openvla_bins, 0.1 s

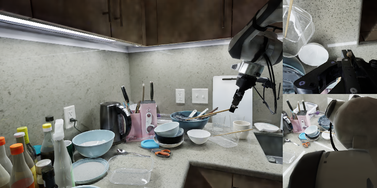R 422 72 811, -25 92 30, -51 14 -85, 5. Camera 448, -5 -99 -15

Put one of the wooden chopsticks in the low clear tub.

121 129 126 128 126 128 0
